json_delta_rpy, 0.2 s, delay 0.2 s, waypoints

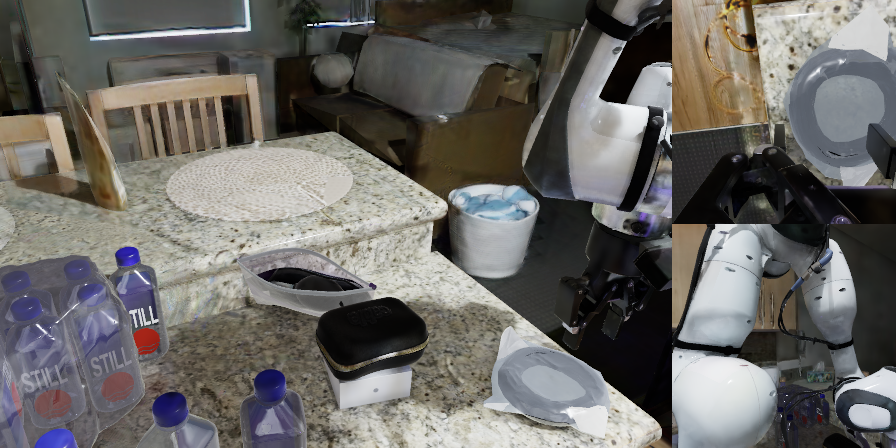R 336 -151 91, 2 4 -100, 14 99 4, 62. Camera 24 405 541, 77 -43 -47, -48 -88 0

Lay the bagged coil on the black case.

{"arm": {"position": {"x": -5.2, "y": -9.6, "z": -21.4}, "rotation": {"roll": -2.6, "pitch": 1.1, "yaw": 0.4}}}
